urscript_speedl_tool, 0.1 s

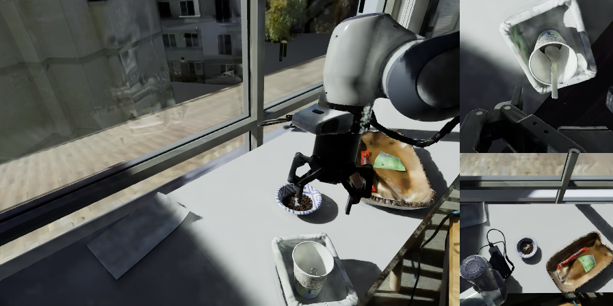R 167 396 380, -10 97 -20, 94 3 -35, 88. Camera 648, -3 55 83, 100 5 0

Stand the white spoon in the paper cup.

speedl(in_tool([-0.004, 0.001, 0.006, 0.00, 0.00, 0.00]), a=5)
rq_move(0)
